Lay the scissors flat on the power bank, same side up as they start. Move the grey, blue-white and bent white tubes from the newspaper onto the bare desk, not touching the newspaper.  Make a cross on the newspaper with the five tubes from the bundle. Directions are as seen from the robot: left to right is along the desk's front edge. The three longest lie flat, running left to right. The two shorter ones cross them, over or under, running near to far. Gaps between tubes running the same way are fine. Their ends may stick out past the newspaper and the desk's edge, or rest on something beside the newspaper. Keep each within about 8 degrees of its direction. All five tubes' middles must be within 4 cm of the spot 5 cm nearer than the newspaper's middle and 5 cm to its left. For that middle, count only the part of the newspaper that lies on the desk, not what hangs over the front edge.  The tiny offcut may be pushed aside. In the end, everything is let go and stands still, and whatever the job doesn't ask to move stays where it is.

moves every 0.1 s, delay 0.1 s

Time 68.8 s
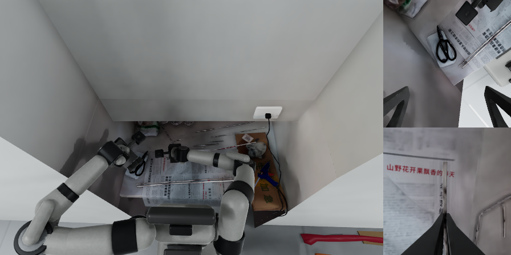C559 R457796378473594519491478597004e542722337 L423723354501595531573521435089e391659269

R464501445499501503500
R465502446499502503500
R464502448499502503500
R453504459
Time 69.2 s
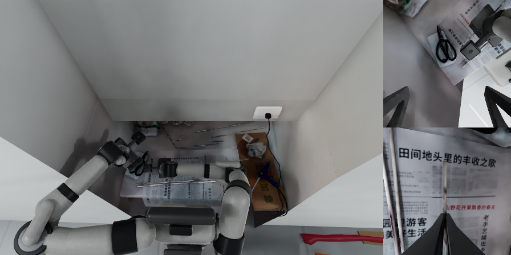C559 R444797357471594519494479598004e533733334 L423723354501595531573521435089e391659269

R444505472500500503500
R454506489
R468507494
R485509500
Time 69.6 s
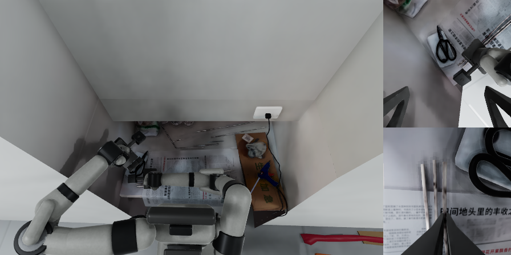C559 R426800349468593517494480598004e519741330 L423723354501595531573521435089e391659269

R494511501
R498507500
R500503502
R498498502501499501510
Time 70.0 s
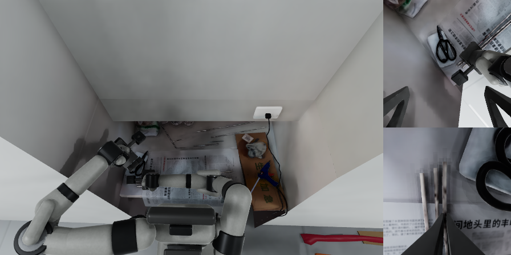C559 R425804349469594517495481598004e517742329 L423723354501595531573521435089e391659269

R498498502501499501510
R500499501501500500508
hold
hold
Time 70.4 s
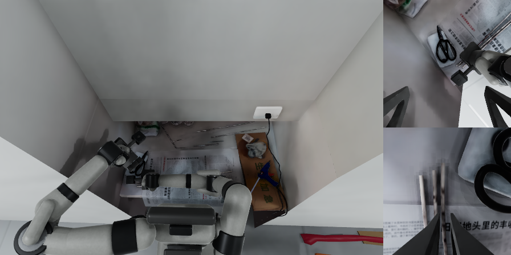C559 R425804349468593518494480598013e517741329 L423723354501595531573521435089e391659269

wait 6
R508488501
R515475500
R535481517500499498508
R552496533499500495508
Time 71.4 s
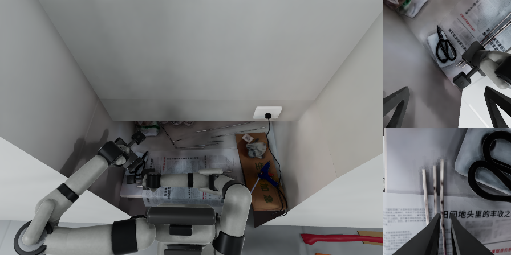C559 R429795349466592518492478597016e524738332 L423723354501595531573521435089e391659269

R565505546500501493505
R563504542500500495500
R560501539500499496500
R562501541500500495500
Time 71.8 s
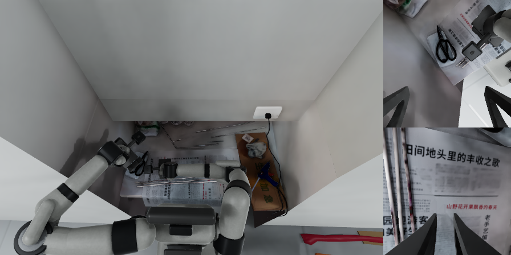C559 R454797365474595519490478597020e541727335 L423723354501595531573521435089e391659269

R562501541500500495500
R561500541500500495500
R561500542500501495500
R562500544501501495500
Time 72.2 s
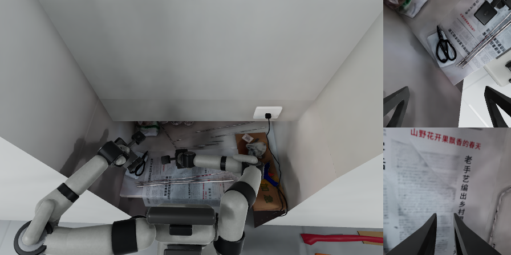C559 R477798379479596518487479597020e554715335 L423723354501595531573521435089e391659269

R562499544501500495500
R562499542501500495500
R561498542501500496500
R561498541501500496500
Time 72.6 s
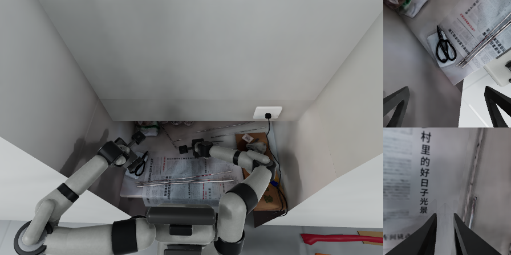C559 R500798395485597519484478596020e561707332 L423723354501595531573521435089e391659269

R561499541501500495500
R561499540500500495500
R559499539500500496500
R559499539500500496500
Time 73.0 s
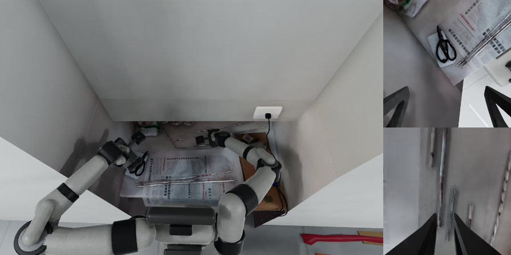C559 R525798411491597520482478596020e563705332 L423723354501595531573521435089e391659269

R551502533500500496500
R541506526
R520511515499499499500
R509514510
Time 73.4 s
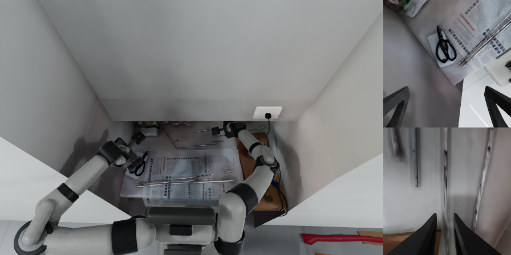C559 R544798422496597522481478596020e561706333 L423723354501595531573521435089e391659269

R500511503
R496505500
R498501499
hold
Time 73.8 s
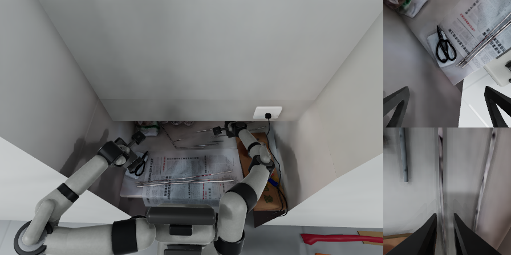C559 R545801424496598522481478596020e558708335 L423723354501595531573521435089e391659269

hold
R499504500
R499508500499499501500
R499509500
R500508499
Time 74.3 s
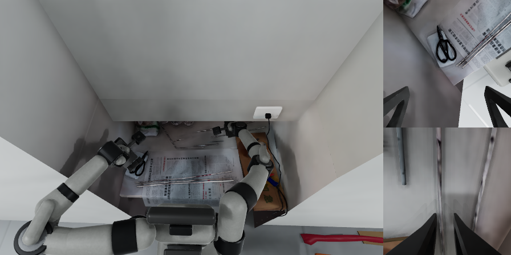C559 R544803424495598521480478596020e557709336 L423723354501595531573521435089e391659269

R499507500
R499505501
R499505501
R500504500
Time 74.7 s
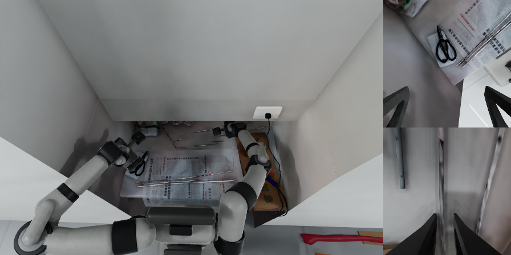C559 R544805424495598521480479596020e556711336 L423723354501595531573521435089e391659269

R499503500
R500503499500500500495
R500503499500500500495
R500504499500500500495
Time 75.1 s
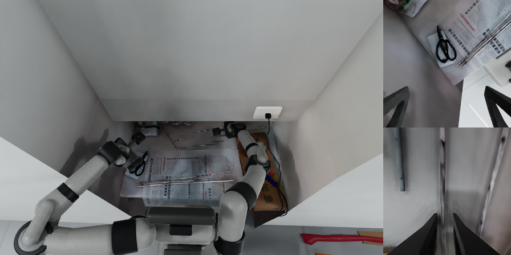C559 R544805424495598520480479596015e556711336 L423723354501595531573521435089e391659269

R500504500500500500495
R500503500501500500495
R500502499501500500495
R500502499500500500495
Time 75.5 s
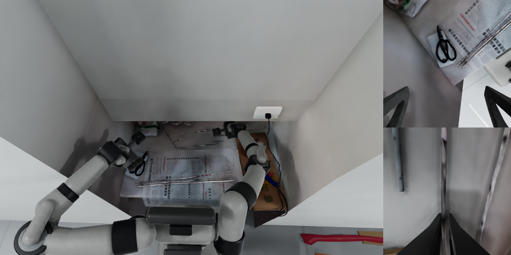C559 R544806424495598521480479596007e555712336 L423723354501595531573521435089e391659269

R501501500500500500495
R501501499
R501502498
hold
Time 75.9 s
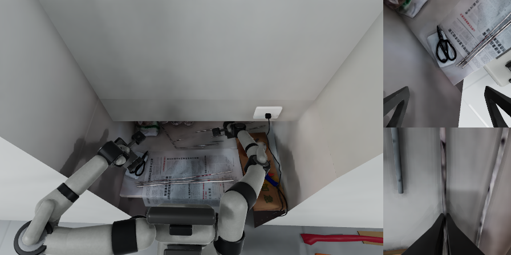C559 R544806424495598521480478595003e556711336 L423723354501595531573521435089e391659269

R501501500500500500507
R500497500
R499493500
R501482499
R500471499
R486472483500491498500
R474480464499482497500
